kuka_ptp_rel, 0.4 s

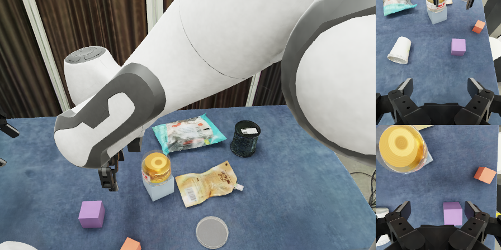R joints 27 12 20 -127 -7 138 98, 377 141 151, 0 -2 -100, -100 3 0, 85. L joints 47 -6 -15 -138 -31 113 90, 398 384 222, 4 -50 -86, -100 -8 0, 85. Camera -57 -3 722, 73 -5 -68, -4 -100 3

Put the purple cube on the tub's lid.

R: PTP_REL {A1 3.33, A2 4.93, A3 0.05, A4 2.19, A5 -2.88, A6 2.20, A7 4.60}
R: GRIP(70.0)
L: GRIP(85.0)
